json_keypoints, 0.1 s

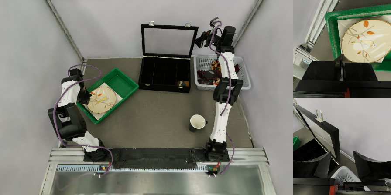R 679 -295 253, 78 61 -13, 61 -79 -4, 75. L 297 419 113, 16 29 -94, 68 -73 -11, 0. Camera -147 12 958, 49 3 -87, 0 -100 -4
{"right": {"points": [585.3, -367.9, 269.1, 649.8, -256.8, 255.3, 708.2, -332.3, 251.6]}, "left": {"points": [278.0, 384.0, 226.3, 303.5, 411.4, 111.8, 290.0, 426.0, 114.0]}}

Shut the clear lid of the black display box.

{"right": {"points": [584.4, -367.1, 272.3, 649.9, -256.4, 258.8, 708.0, -333.0, 255.9]}, "left": {"points": [268.1, 392.7, 223.6, 292.8, 424.4, 110.1, 278.5, 438.2, 112.6]}}
